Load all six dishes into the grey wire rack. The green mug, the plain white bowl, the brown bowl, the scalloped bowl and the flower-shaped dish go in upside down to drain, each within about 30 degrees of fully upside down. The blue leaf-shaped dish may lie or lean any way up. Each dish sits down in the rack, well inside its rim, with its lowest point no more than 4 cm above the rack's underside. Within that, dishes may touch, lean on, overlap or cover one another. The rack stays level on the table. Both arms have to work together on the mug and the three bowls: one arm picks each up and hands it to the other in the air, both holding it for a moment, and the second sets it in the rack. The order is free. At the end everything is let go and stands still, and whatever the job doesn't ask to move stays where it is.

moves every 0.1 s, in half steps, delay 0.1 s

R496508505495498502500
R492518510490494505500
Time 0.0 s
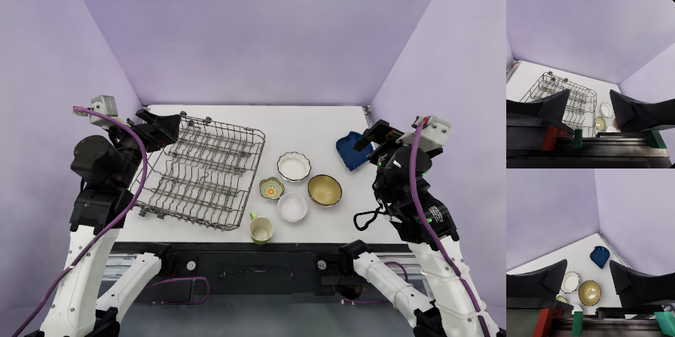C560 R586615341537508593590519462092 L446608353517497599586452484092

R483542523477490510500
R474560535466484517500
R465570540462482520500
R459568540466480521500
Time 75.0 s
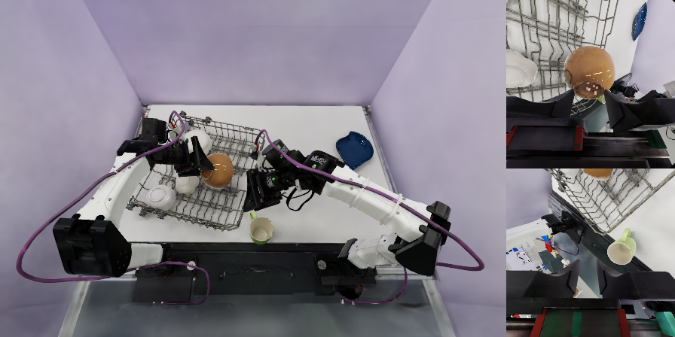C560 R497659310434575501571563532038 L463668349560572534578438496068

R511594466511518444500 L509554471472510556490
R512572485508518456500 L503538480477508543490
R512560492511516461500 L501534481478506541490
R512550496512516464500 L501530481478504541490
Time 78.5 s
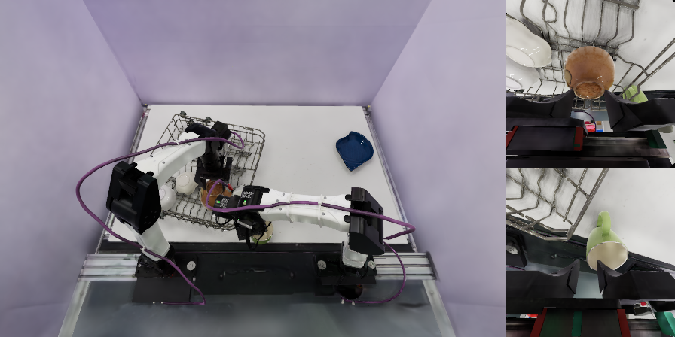C560 R498691301495598517595500531038 L467691341499600501600501492068

R491538512 L505540504
R494526510500498504462 L505532504
R500522506499498502462 L503528499
R502518505500498500475 L500524496497498501517
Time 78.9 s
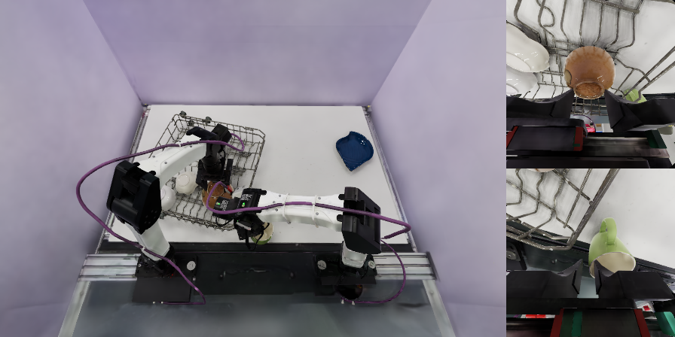C560 R497695302493598517595501531016 L468694342500600503600500492068

R502518505498498499495 L498524495497498501517
R502518505498498499495 L498522493495498502515
R503518503498498499495 L497522492
R503512503 L497516492
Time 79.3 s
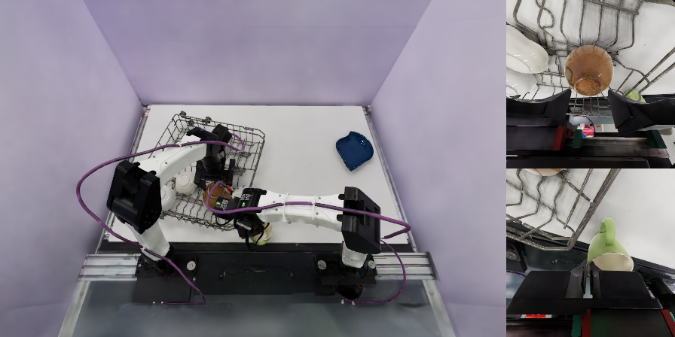C560 R497695302493598517595501531006 L468694342500600503600500493083

R503506503 L498508495497500501500
R502486505501498503495 L501488498502498488500
R504468506500498504495 L503472499507496477500
R509446516504498519495 L509454499512494464500
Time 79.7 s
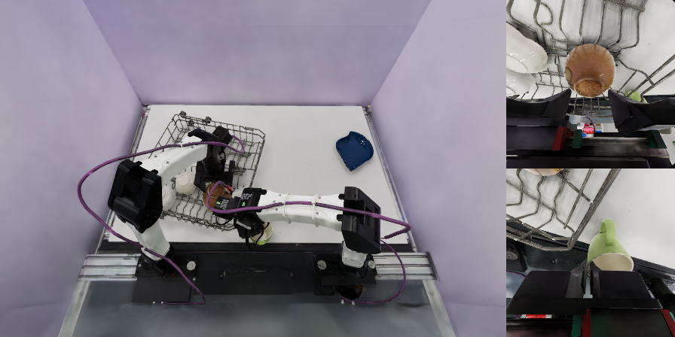C560 R497695302493598517595502531006 L468696341500600501600500493083

R514424525507500533495 L514434503519492451500
R521406536510500547495 L526424510521492444500
R521396540512500558495 L534426511521494440500
R516400542512498564495 L543432512519496439500
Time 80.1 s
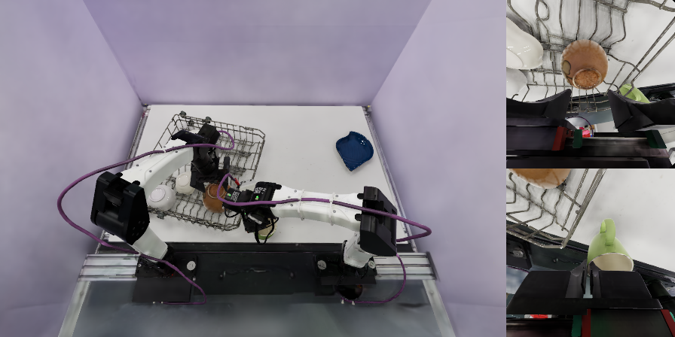C560 R501689306484597520595510529006 L469689340518598508598482498083

R510412547511496566495 L547434512517496438500
R506420547511494566495 L551432511516496436500
R500418549510492568495 L554426514517496434500
R496414550511490571495 L556424515518498432500
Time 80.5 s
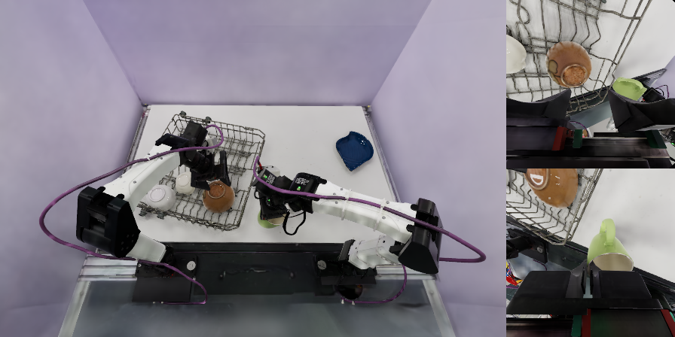C560 R508680314462589525591532525006 L473681341541590514591458501083

R493408551513490573495 L556422517518498432500
R493404551514488576495 L557420518516500431505
R492400548513486578495 L557418518516502431505
R492396548515484579495 L557414518516504431506
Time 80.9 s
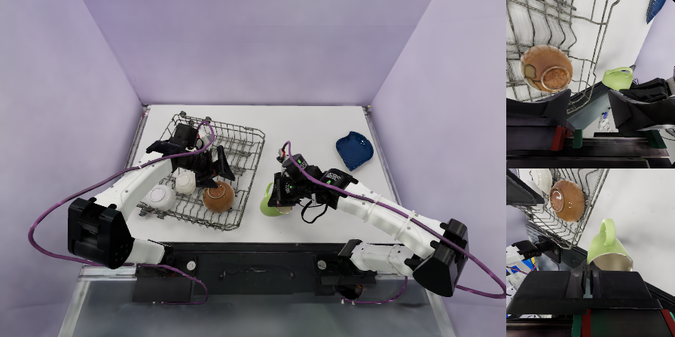C560 R515674323443577529582554520006 L479674342563575519576435503086

R491392546514484580495 L556412517514506430500
R492386544516482581495 L556410517514510430500
R495382541516480581495 L556408517512512430500
R497378535517480579495 L555414513511516431500
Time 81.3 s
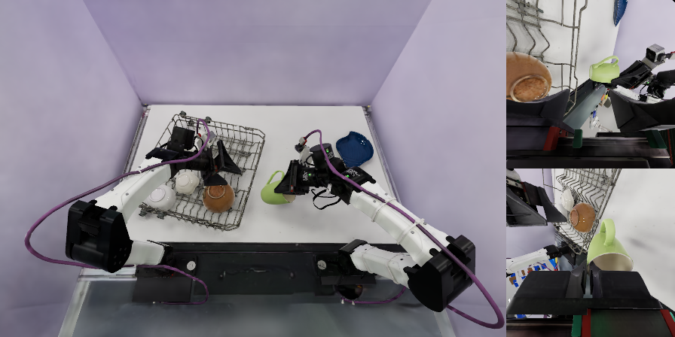C560 R520668332426559531565574515006 L486668343581555520556417503090

R496380526516478575495 L550422509509518437500
R491394514516478564495 L540434507509518448500
R489404506514476559495 L537446504507520453500
R489412500512478554495 L532454500508522458500
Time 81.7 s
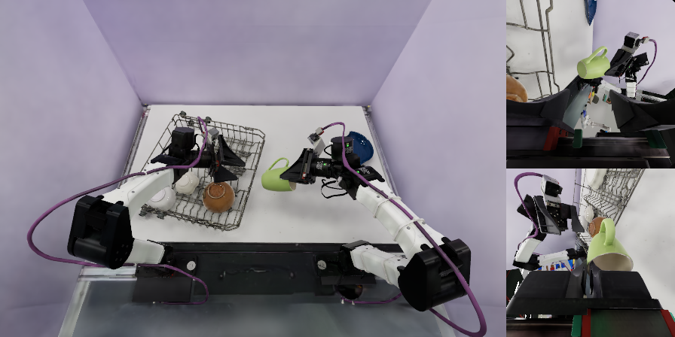C560 R523660340414537534544589514006 L492661346593534517534406503090

R492416499510478551495 L530460494506524462500
R494422498511482543495 L523464491508522469500
R496424494512480541495 L518464492509522471500
R497428490512480541495 L515466489509524471500
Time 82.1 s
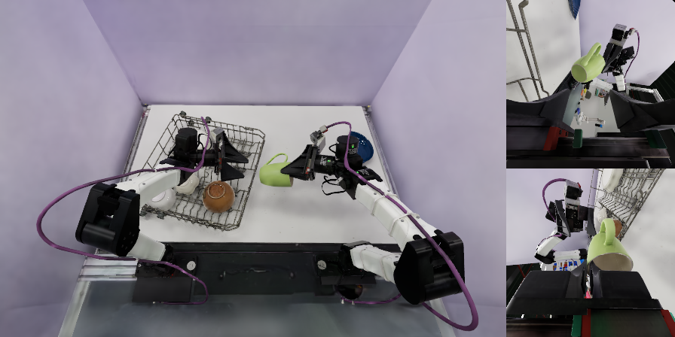C560 R523656342408523532528595512006 L496659346597520511520402505090

R499432491510482542495 L515472489506526472500
R500436489511482538495 L511478487505524476500
R499434487512482535495 L508478486506522479500
R499434485515482534495 L506476485508520479500
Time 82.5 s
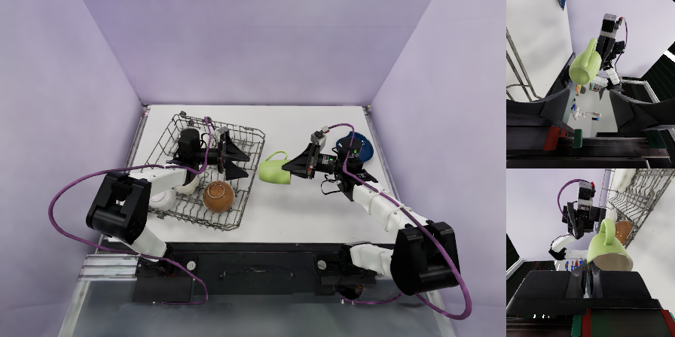C560 R524654344405510531513599507006 L498657347599510503510401507090

R501438481516484525495 L503478486510516485500
R500448478517486517495 L501482485511512489500
R500450477519488512495 L499482487511508494500
R500456478521488508495 L498486489510506495500
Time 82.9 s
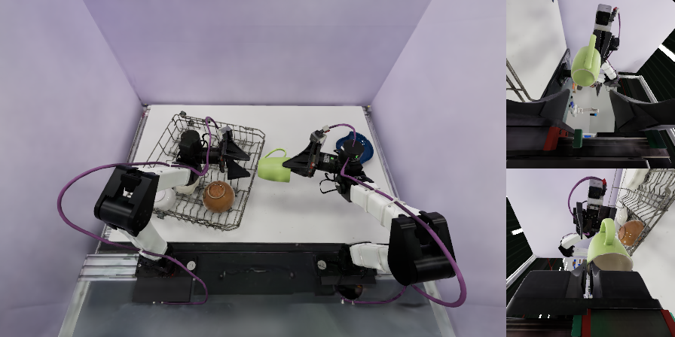C560 R524651345404501529503600506006 L499656346600504498504400507090

R500462478519490507495 L498490489510506497500
R501466481518490505495 L497492490510506497500
R500472483516492504495 L499492491510504497500
R501476487512494502495 L498494495508502497500
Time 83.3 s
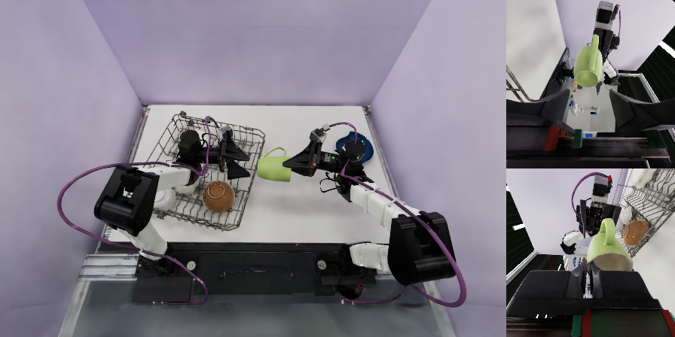C560 R524649344403498526501600509006 L498655345600503496503400505090

R501482492510498502495 L499496497505502498500
R501488498506500500495
R501494503
R500500506
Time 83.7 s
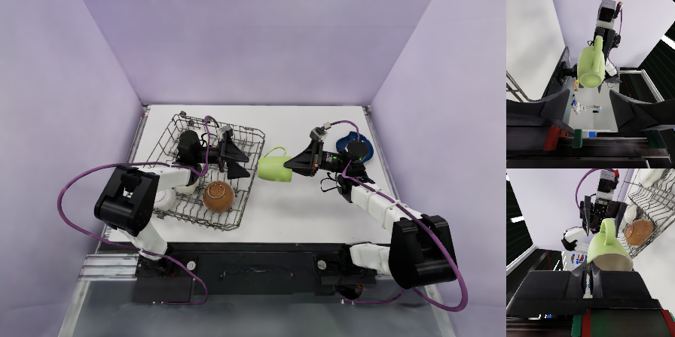C560 R524646342403496523499599514006 L498654344600502495502400502090

R500502506
R500502506
R500502504
R499502504
R499500504
R499500504
R500500504
R500498504
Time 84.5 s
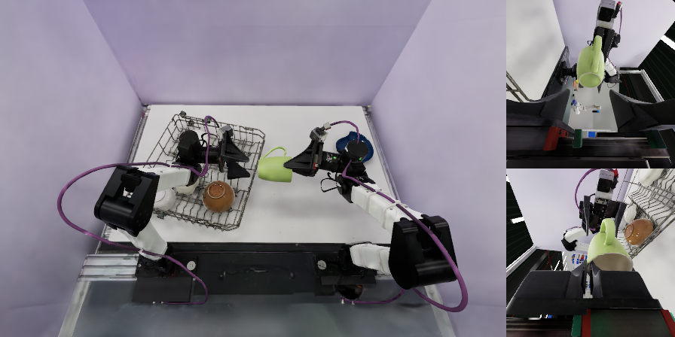C560 R524647341403496523499599513006 L498654344600502495502400502090

R500496504
R499496504
R499496504
R499496502
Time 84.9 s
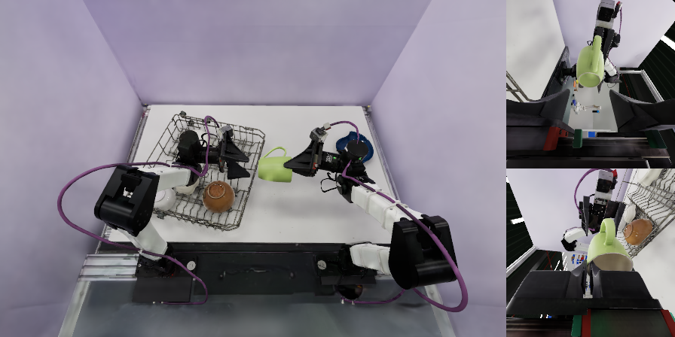C560 R524647342403497523500599513006 L498654344600502495502400502090

R499496502
hold
hold
hold
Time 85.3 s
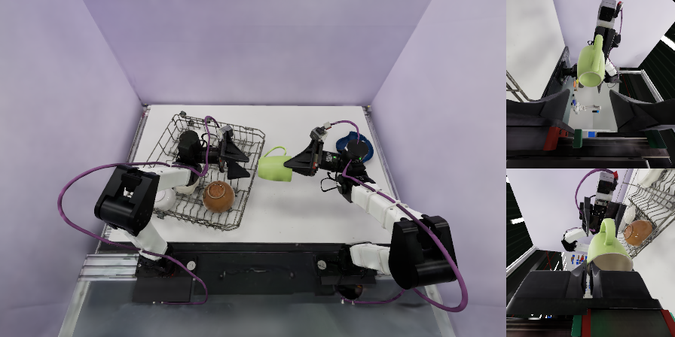C560 R524647342403496524500599514006 L498655344600502495502400503090

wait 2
L516496498
L532494495
L556494494500498500500
L569494494
L568496500
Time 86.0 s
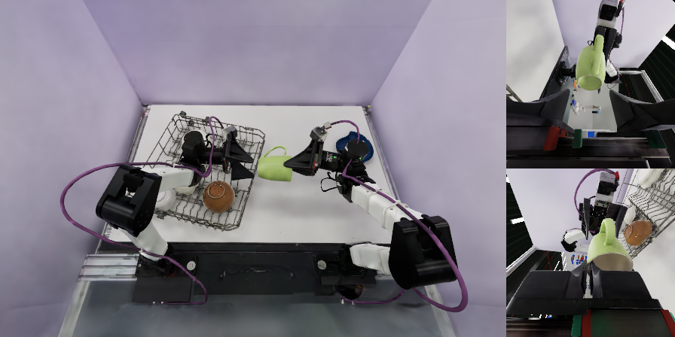C560 R524646342403496524500599514006 L503654343600502494502400503090

L547498505501494498500
L538498508503492499500
L531496508503492499500
L532492506503494497500
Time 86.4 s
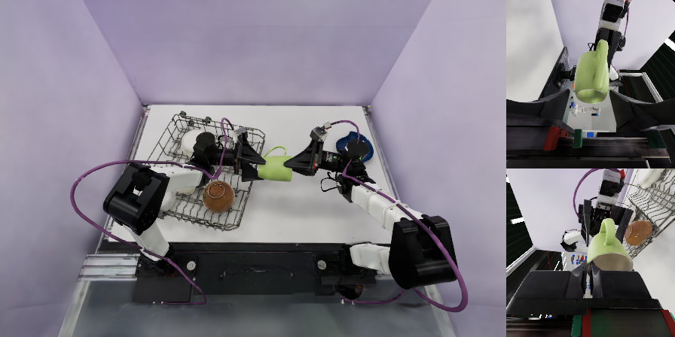C560 R524646342403496524500599514006 L511655342600502495503400504090

L531492503
L527494502
L518492503
L516490502505498498500
